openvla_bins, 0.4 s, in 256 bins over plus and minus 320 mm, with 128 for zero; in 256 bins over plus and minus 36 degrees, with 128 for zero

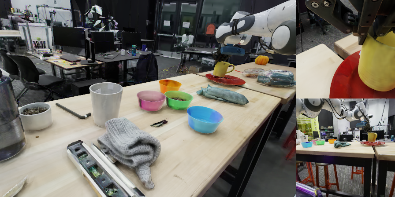R 478 -249 1110, -8 60 80, 100 8 4, 10. Camera 295, 8 -92 -39

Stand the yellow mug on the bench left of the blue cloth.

128 128 128 128 128 128 0
